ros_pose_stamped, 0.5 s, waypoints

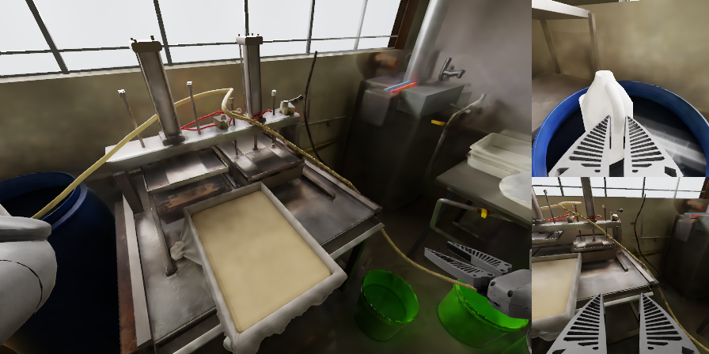R 360 -396 268, 87 23 -43, 26 -97 0, 59. L 546 939 240, 56 71 -42, 78 -62 0, 22. Base. Camera 53 25 712, 81 0 -59, 0 -100 0
right_pose: {position: {x: 0.3602, y: -0.3958, z: 0.2684}, orientation: {x: -0.837, y: -0.111, z: -0.531, w: 0.069}}
right_gripper: {position: 0.0586}
left_pose: {position: {x: 0.5457, y: 0.9386, z: 0.2400}, orientation: {x: -0.759, y: -0.367, z: -0.484, w: 0.235}}
left_gripper: {position: 0.0221}
base: {forward: 0.0000, left: 0.0000, turn_left: 0.000}

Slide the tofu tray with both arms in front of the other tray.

right_pose: {position: {x: 0.3603, y: -0.3958, z: 0.2682}, orientation: {x: -0.837, y: -0.111, z: -0.531, w: 0.068}}
right_gripper: {position: 0.0603}
left_pose: {position: {x: 0.5442, y: 0.9406, z: 0.2333}, orientation: {x: -0.757, y: -0.368, z: -0.485, w: 0.238}}
left_gripper: {position: 0.0599}
